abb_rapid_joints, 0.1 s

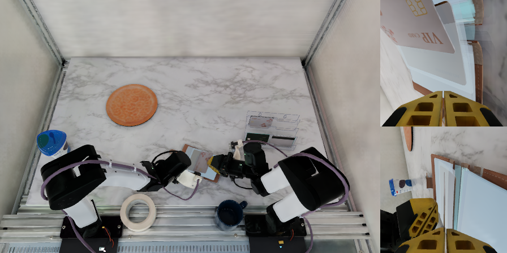R joints 25 88 7 49 -39 67, 213 -92 36, 34 84 -42, -15 -39 -91, 0. L joints -61 95 36 9 -22 70, 226 4 18, 59 -36 -73, -59 42 -69, 0. Camera -164 -6 944, 51 -2 -86, -1 -100 1
T_ROB_R: MoveAbsJ [25.2,87.8,6.7,48.9,-39.4,67.4], vmax, fine, tool0;
T_ROB_R: g_MoveTo 0.2;
T_ROB_L: MoveAbsJ [-61.2,95.4,36.5,8.8,-21.7,70.0], vmax, fine, tool0;
T_ROB_L: g_MoveTo 0.0;

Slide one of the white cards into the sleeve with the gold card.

T_ROB_R: MoveAbsJ [25.9,88.1,7.3,48.3,-38.9,68.4], vmax, fine, tool0;
T_ROB_R: g_MoveTo 12.8;
T_ROB_L: MoveAbsJ [-61.2,96.2,36.4,8.1,-20.4,70.2], vmax, fine, tool0;
T_ROB_L: g_MoveTo 0.1;
